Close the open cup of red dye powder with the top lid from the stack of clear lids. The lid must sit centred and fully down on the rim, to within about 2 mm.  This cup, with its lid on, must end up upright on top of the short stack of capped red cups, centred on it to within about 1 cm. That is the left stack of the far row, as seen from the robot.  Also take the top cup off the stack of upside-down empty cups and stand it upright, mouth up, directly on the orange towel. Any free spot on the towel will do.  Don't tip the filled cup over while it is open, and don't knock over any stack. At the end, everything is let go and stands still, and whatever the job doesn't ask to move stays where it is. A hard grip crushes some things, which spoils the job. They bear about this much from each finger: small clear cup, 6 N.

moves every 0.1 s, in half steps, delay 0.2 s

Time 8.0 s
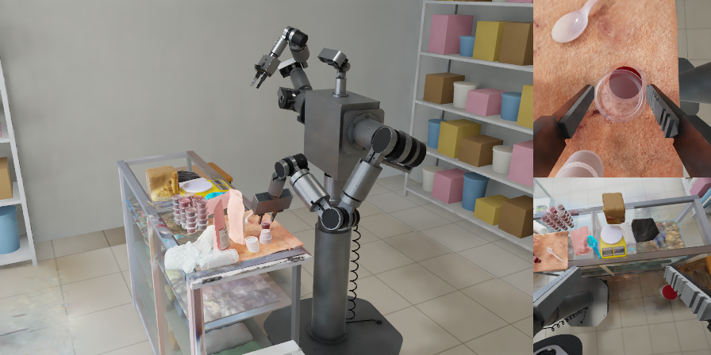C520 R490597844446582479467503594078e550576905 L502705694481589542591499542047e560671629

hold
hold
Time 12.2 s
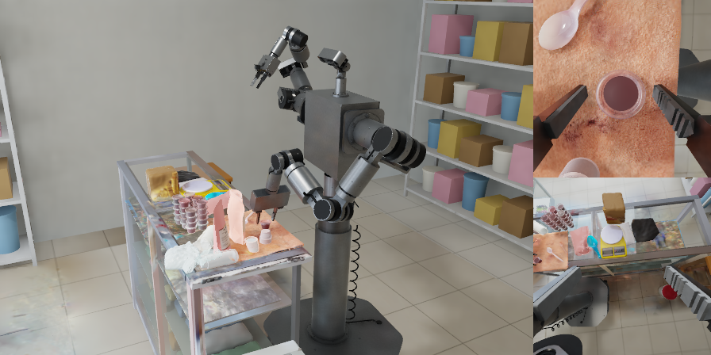C520 R490597844446582479467503594078e550576905 L502705699485593533590500543061e555668635

L491488439559472535500
L492490436559466540500
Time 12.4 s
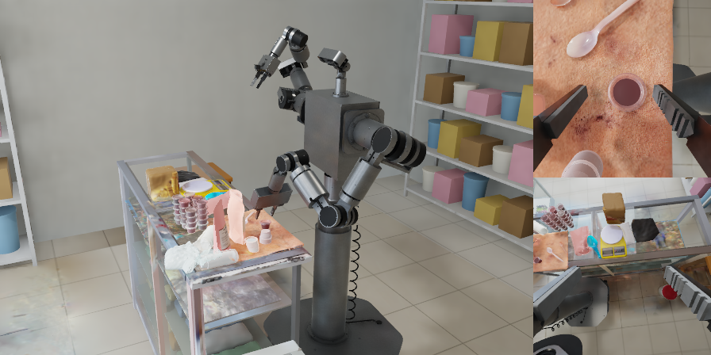C520 R490597844446582479467503594078e550576905 L500700695474584547588500548061e563673629

L499490433556462543500
L509490431552458543500
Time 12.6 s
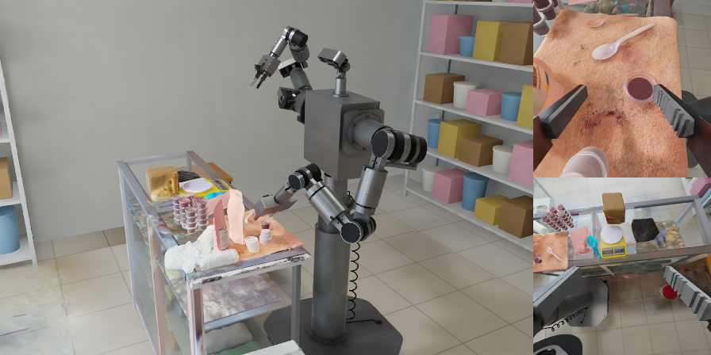C520 R490597844446582479467503594078e550576905 L499698689456566560581501558061e581682621

L510488432541458543500e664496470
L513490435533460540500e635498513
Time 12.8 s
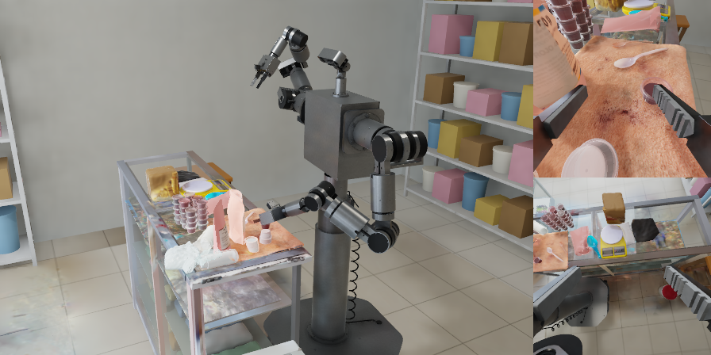C520 R490597844446582479467503594078e550576905 L498696681437544564572501570061e602686615

L512504458520474526500
L507516477510486513500
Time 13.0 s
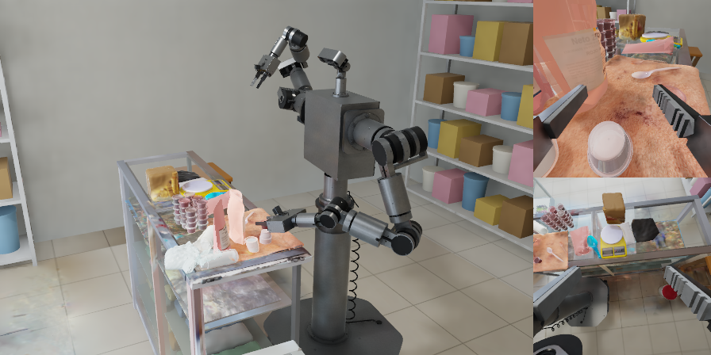C520 R490597844446582479467503594078e550576905 L499694674422523558559501580061e618685612

L502516490505494507500
L501518497
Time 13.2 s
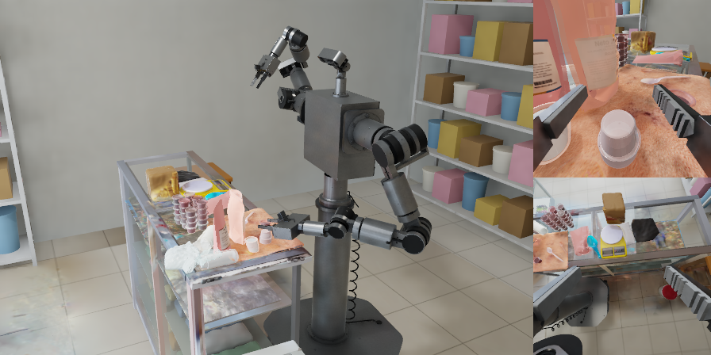C520 R490597844446582479467503594078e550576905 L500695670416513552552500585061e625685614

L500510500
hold
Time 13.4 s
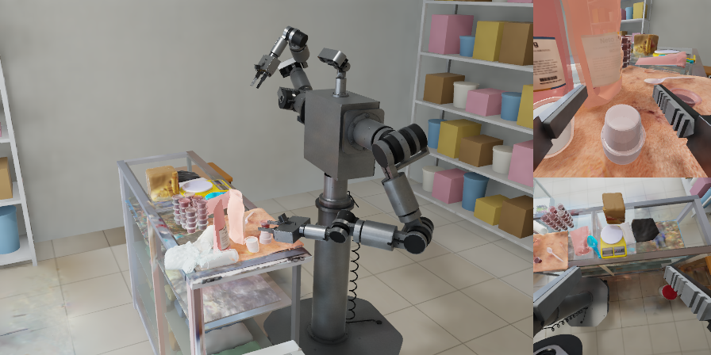C520 R490597844446582479467503594078e550576905 L500697669415511551551500586061e626684613

hold
hold
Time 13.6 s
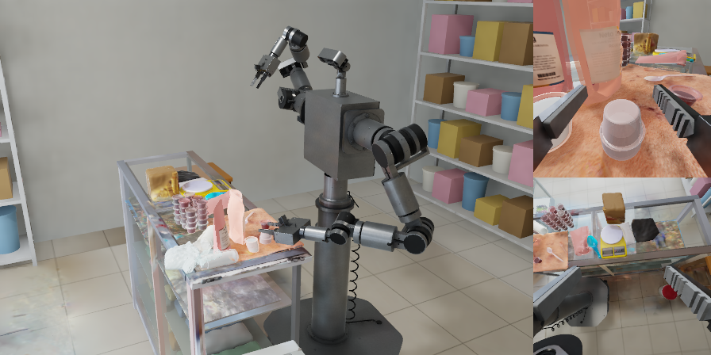C520 R490597844446582479467503594078e550576905 L500698669415511551551500586061e626684612

L502512499501498502492
L504526500500498500492
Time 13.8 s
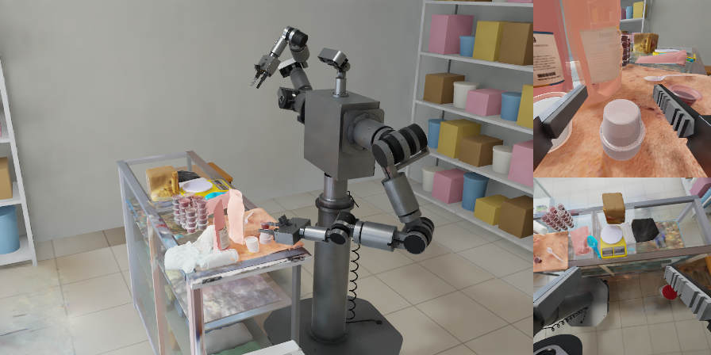C520 R490597844446582479467503594078e550576905 L500698669415511551551500586061e626684612

L504524500
L502518499
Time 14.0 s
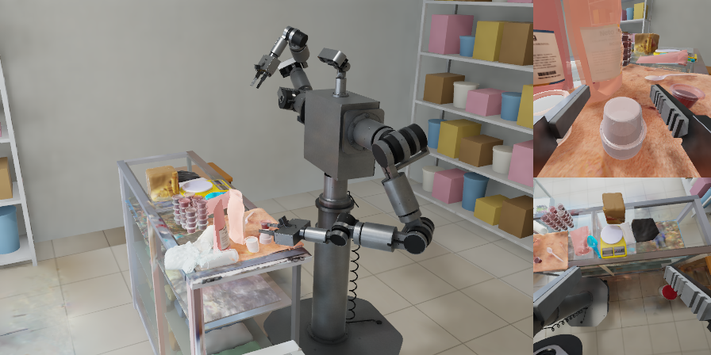C520 R490597844446582479467503594078e550576905 L500700669414510550550500586055e626684612

L500514500
L500514500
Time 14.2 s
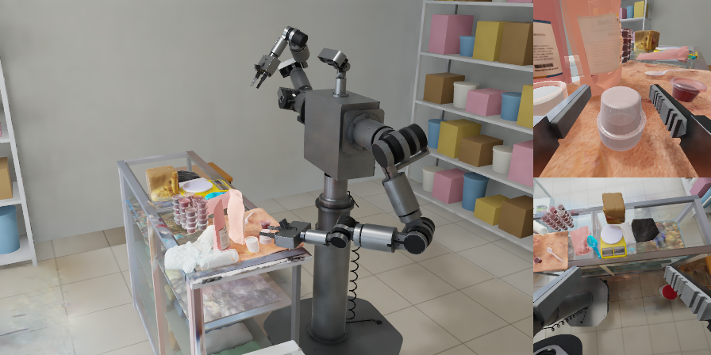C520 R490597844446582479467503594078e550576905 L501703669414511550550500586054e625684612

L500508500
hold
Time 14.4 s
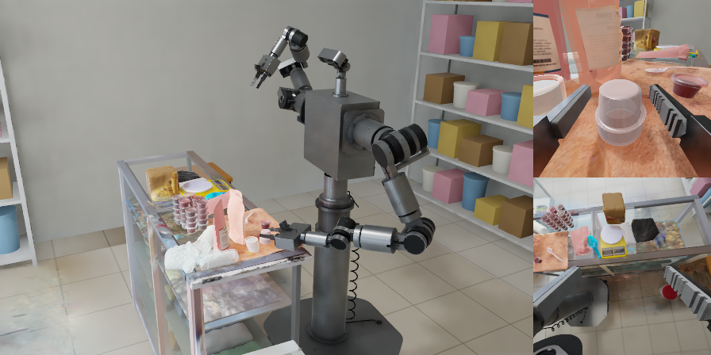C520 R490597844446582479467503594078e550576905 L501704669414511550550500586054e625684611

hold
hold
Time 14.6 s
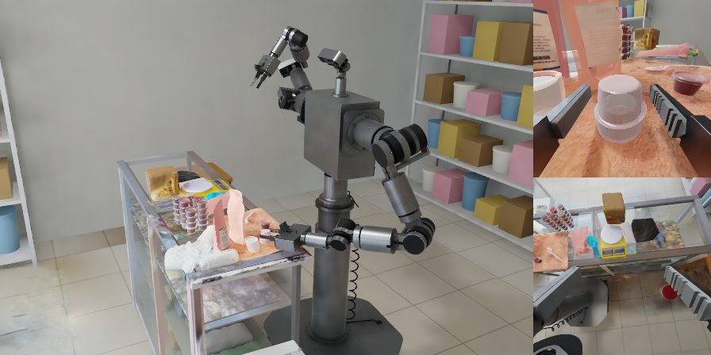C520 R490597844446582479467503594078e550576905 L501705669414511550550500586054e625684611

L500500500500500500481
L500500500500500500481
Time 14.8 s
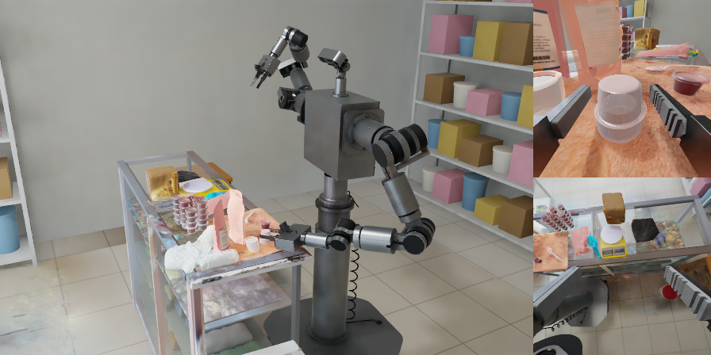C520 R490597844446582479467503594078e550576905 L501705669414511550550500586054e625684611

L500500500500500500494
hold
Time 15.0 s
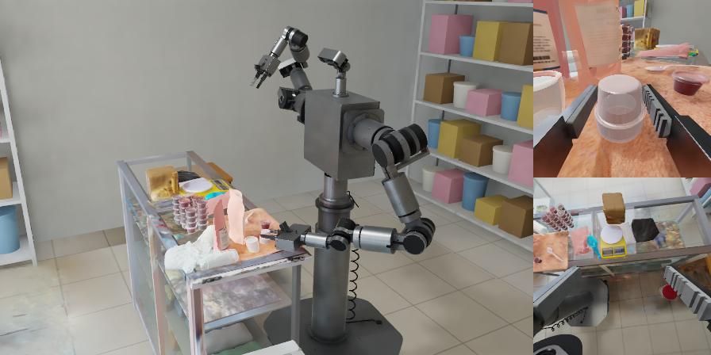C520 R490597844446582479467503594078e550576905 L501705669414511550550500586039e625684611

hold
hold
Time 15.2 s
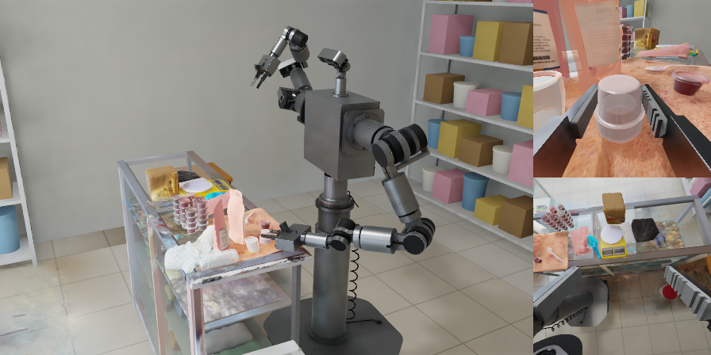C520 R490597844446582479467503594078e550576905 L501705669414511550550500586037e625684611

L500490500
L500478500
L500450500508500499500
L503428501515498495500
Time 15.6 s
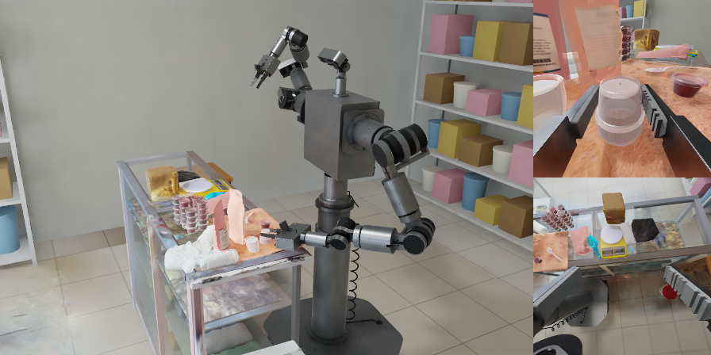C520 R490597844446582479467503594078e550576905 L501703669414511550551500586037e625684611

L510448502555494480500
L515476504592490466500
